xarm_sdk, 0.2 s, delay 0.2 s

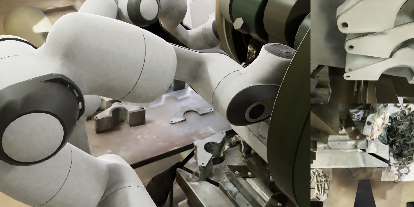R 334 -226 310, 1 1 -100, -2 -100 -1, 78. L 725 302 136, 14 -60 -79, 97 23 0, 77. Camera -148 -672 906, 36 73 -58, 90 -45 -1
right.set_servo_cartesian([334.0, -226.4, 309.9, -179.5, -0.6, -0.9])
right.set_gripper_position(848)
left.set_servo_cartesian([724.8, 301.7, 135.7, -179.7, 38.1, 103.3])
left.set_gripper_position(843)

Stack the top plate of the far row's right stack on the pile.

left.set_servo_cartesian([731.2, 271.5, 116.2, -180.7, 38.1, 105.4])
left.set_gripper_position(847)
